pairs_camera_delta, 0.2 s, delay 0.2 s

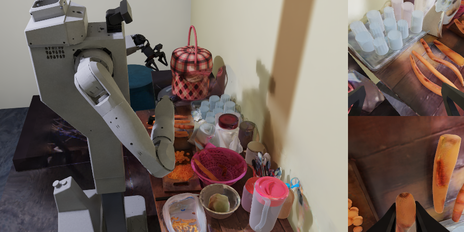R -32 85 2035, 3 70 72, 5 -72 69, 22. L -74 -297 2257, 65 76 -8, -60 44 -66, 89. Camera 1316, 0 -83 -56

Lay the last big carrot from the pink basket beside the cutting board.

R: position x=-24 y=+4 z=+38 rotation rx=-2.9 ry=-4.3 rz=-13.4 grip=-22 | L: position x=+0 y=+0 z=+0 rotation rx=+0.0 ry=+0.0 rz=+0.1
